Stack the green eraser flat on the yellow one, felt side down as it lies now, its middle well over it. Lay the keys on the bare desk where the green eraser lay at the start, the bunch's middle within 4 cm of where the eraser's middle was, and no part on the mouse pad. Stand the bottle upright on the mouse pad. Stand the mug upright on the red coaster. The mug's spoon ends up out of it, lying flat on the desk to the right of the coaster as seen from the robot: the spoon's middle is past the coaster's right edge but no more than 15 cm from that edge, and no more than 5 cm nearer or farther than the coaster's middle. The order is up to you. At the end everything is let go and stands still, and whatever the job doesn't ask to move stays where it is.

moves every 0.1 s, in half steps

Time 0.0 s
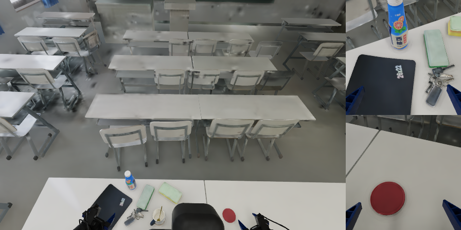C546 R619809326470559575593503536102e603748222 L411783328530560574593500462102e428757226

R489500501498498501494
R476500502499498503494
R441500506496492505489
R414500507493490508492
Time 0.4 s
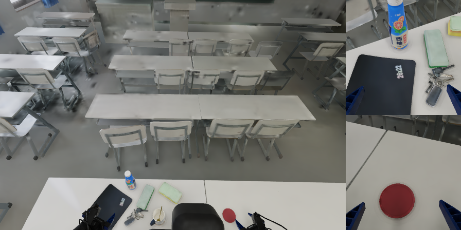C546 R611809327466560573592506539092e602749221 L411783328530560574593500462102e428757226

R385496512494484510489
R371498511493482511493
R363498514492482514490
R362494516494482513493
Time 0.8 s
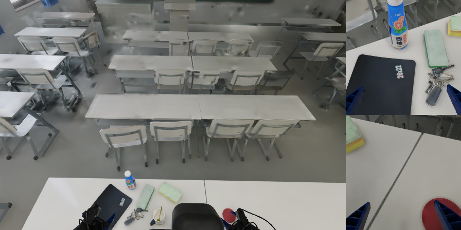C546 R586809329453561564586516548079e601750223 L411783328530560574593500462102e428757226

R362494516494480513489
R362494516494480513492
R361494515494480513489
R359492516492480514493
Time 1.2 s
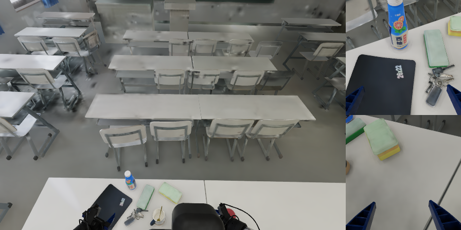C546 R562809332442560555579525556067e601755228 L411783328530560574593500462102e428757226

R359492516492480514490
R360490517495482515493
R359492516495482515489
R361494515492480514492
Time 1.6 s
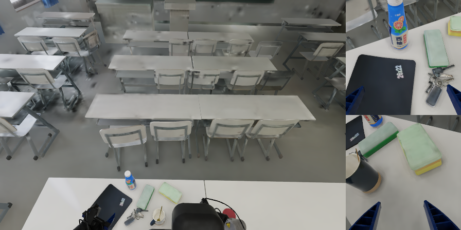C546 R530809335429557541567537564053e594766242 L411783328530560574593500462102e428757226

R361494515492480514489
R362492516492482514493
R378494512493484511490e472524576
R394494512494486510493e484514573
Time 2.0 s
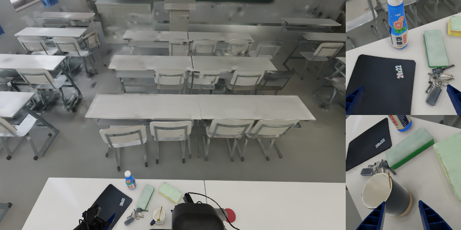C546 R505808337420552529555547569040e587772256 L411783328530560574593500462102e428757226

R431500507497490506489
R456498504498494504492
R481500504e506500519
R494500501e511498512
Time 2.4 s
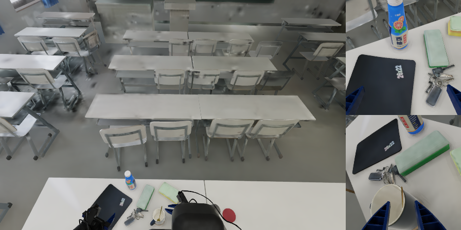C546 R497807338417550525552549570031e585773263 L411783328530560574593500462102e428757226

hold
hold
hold
R483510503500498500500
R470522508500496500500
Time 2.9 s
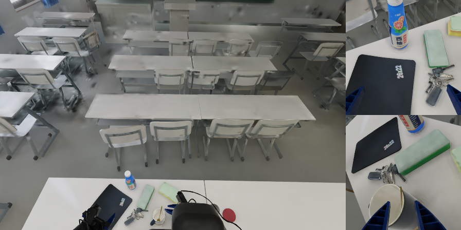C546 R495809339417551525551549570031e585773265 L411783328530560574593500462102e428757226

R458526510
R457526513e496500537
R461520508e506496538
R473520506
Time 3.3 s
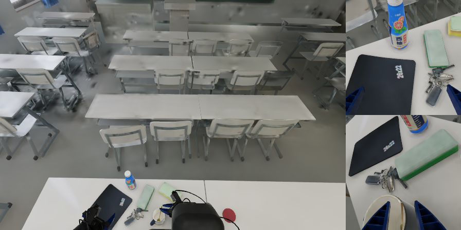C546 R487814341417551524551549571031e584773270 L411783328530560574593500462102e428757226

R483510503500498500470
R494502501500498500470
R498498501500500500484
hold
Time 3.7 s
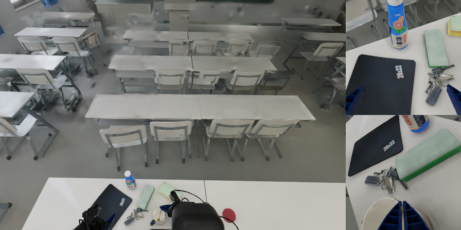C546 R486815341417551523550549571002e583773272 L411783328530560574593500462102e428757226

hold
hold
R502482503
R504464507
R506432519e526490534
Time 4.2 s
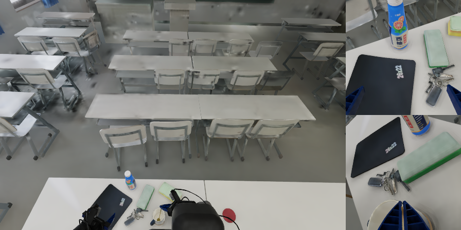C546 R487810342417551523551550570002e584773273 L411783328530560574593500462102e428757226

R510408526e532486548
R511396528506498499499
R510394529
R508418526
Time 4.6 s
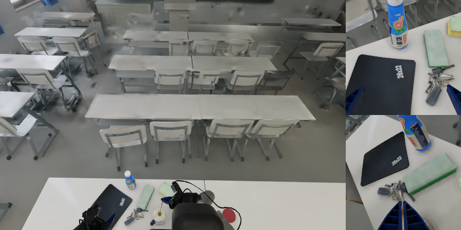C546 R489791347417551523551549571002e588770282 L411783328530560574593500462102e428757226

R505442518
R504474507
R500488504e509494511
Re508496507
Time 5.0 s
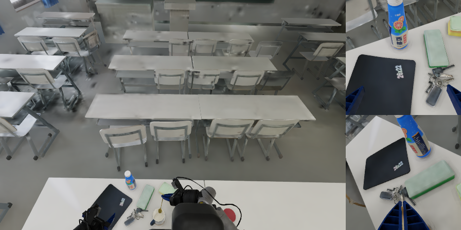C546 R489786348417551524551549571002e588769286 L411783328530560574593500462102e428757226

hold
hold
hold
R523500496500492496499
R546500492499486489499
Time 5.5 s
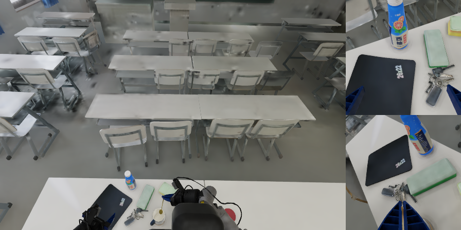C546 R492785347417552520548548573002e592767288 L411783328530560574593500462102e428757226

R589510495501476477499
R616516489500466472499
R633526496502464467499e589420551
R634532493501464465499e581414549
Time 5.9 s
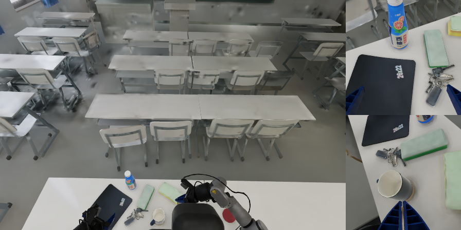C546 R514789343427568499537540584002e605756296 L411783328530560574593500462102e428757226

R637542491501460461499
R631544488499460462499
R625542489497460463499
R621544486498458464499e534412543
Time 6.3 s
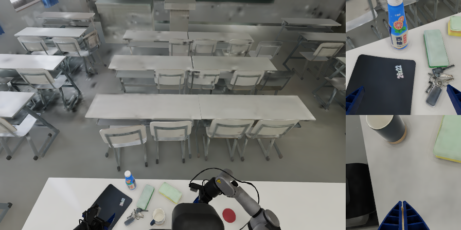C546 R540798339450584479518533593002e613741304 L411783328530560574593500462102e428757226

R622544488499458462499
R622544488500458459499
R617542487499458462499
R619540487499458462499
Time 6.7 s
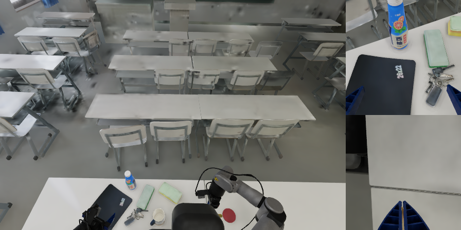C546 R564807336483593468496532595002e616727311 L411783328530560574593500462102e428757226

R619540487499458462499
R618540488499456462499
R618540486499456462499
R620540485497458463499
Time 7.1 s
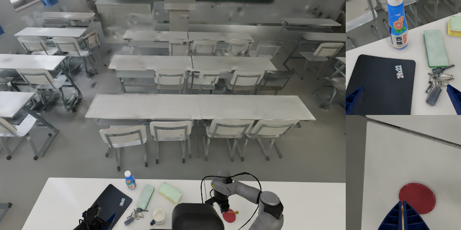C546 R589816334519593468476536590002e615721315 L411783328530560574593500462102e428757226

R620542480497458463499
R622542479497456463499
R618544477496458465499
R615548476496462468499e499512498
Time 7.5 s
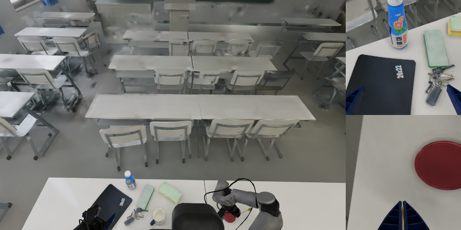C546 R614825331551583479460545580002e614724314 L411783328530560574593500462102e428757226

R584552478494472478499e489514504
R560548489497482483499
R532550496500490491499
R517554493
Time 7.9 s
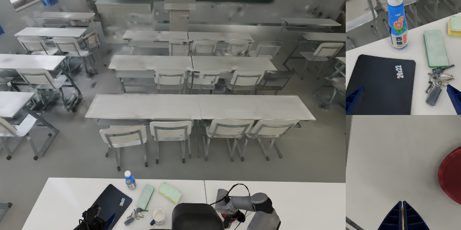C546 R624834330561578485455550575002e612728315 L411783328530560574593500462102e428757226

R507540496
R505524497
R502512499500498500521
R502506499500498500521
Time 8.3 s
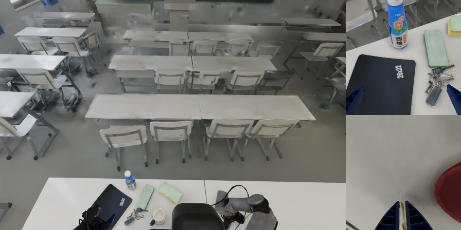C546 R625839329561578485455550574014e610732315 L411783328530560574593500462102e428757226

R501502497499500498514
hold
hold
hold
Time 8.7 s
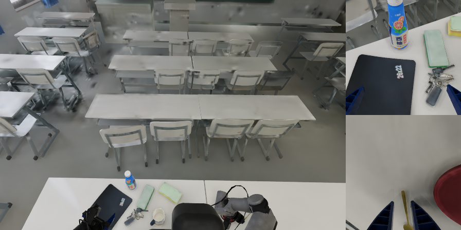C546 R624840329561578485455550574021e610732315 L411783328530560574593500462102e428757226

hold
hold
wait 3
R494474501
R488448502
